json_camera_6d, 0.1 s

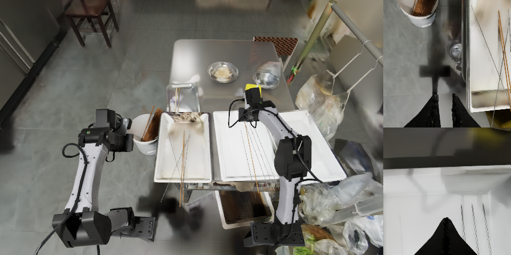R 276 -55 1051, 0 8 100, 100 1 0, 2. L -255 71 834, 16 17 97, 99 -2 -16, 18. Camera 951, 0 -55 -84
{"right": {"position": [0.276, -0.055, 1.051], "rotation": [0.006, -0.996, 0.084, 1.000, 0.007, 0.001], "gripper": 0.002}, "left": {"position": [-0.255, 0.071, 0.834], "rotation": [0.002, -0.986, 0.168, 0.987, -0.025, -0.159], "gripper": 0.018}}

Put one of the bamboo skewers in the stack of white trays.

{"right": {"position": [0.278, -0.057, 1.038], "rotation": [-0.001, -0.998, 0.065, 1.000, -0.001, -0.008], "gripper": 0.000}, "left": {"position": [-0.255, 0.071, 0.834], "rotation": [0.004, -0.986, 0.167, 0.987, -0.023, -0.160], "gripper": 0.017}}
